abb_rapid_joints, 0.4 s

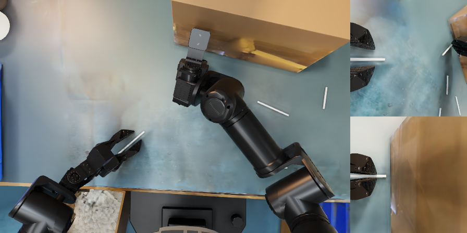R joints -32 -4 42 -79 -78 34 -75, 526 -27 22, 48 -13 -87, -24 -97 1, 4. L joints 40 42 -3 -132 11 33 -22, 274 170 11, 47 -53 -71, -75 -66 -1, 30. Camera 298 -3 871, 5 5 -100, 2 -100 -5
T_ROB_R: MoveAbsJ [-32.3,-4.4,41.7,-78.8,-78.2,34.3,-75.0], vmax, fine, tool0;
T_ROB_R: g_MoveTo 4.1;
T_ROB_L: MoveAbsJ [39.6,41.7,-3.2,-131.9,10.6,32.8,-21.8], vmax, fine, tool0;
T_ROB_L: g_MoveTo 30.3;

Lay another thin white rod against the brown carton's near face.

T_ROB_R: MoveAbsJ [-34.3,-5.6,44.1,-75.9,-79.8,32.6,-72.1], vmax, fine, tool0;
T_ROB_R: g_MoveTo 1.6;
T_ROB_L: MoveAbsJ [39.2,41.5,-3.2,-132.8,10.9,35.0,-21.6], vmax, fine, tool0;
T_ROB_L: g_MoveTo 0.0;
